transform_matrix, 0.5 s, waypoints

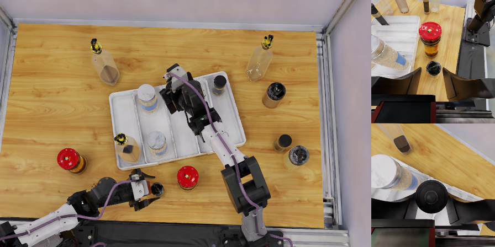R 477 -39 98, 65 53 -55, 63 -78 -1, 65. L 156 12 106, 26 -90 -36, -96 -28 0, 62. Camera 17 -92 1465, 25 1 -97, 3 -100 0
right matrix: 0.431 0.626 0.650 0.477 0.334 -0.780 0.529 -0.039 0.838 -0.011 -0.546 0.098; gripper: 0.065
left matrix: 0.098 -0.961 0.257 0.156 -0.342 -0.275 -0.899 0.012 0.935 0.001 -0.356 0.106; gripper: 0.062

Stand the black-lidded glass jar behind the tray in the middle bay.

right matrix: 0.399 0.626 0.670 0.481 0.317 -0.780 0.540 -0.037 0.861 -0.004 -0.509 0.075; gripper: 0.052
left matrix: 0.104 -0.962 0.253 0.155 -0.338 -0.273 -0.900 0.002 0.935 0.008 -0.354 0.073; gripper: 0.061
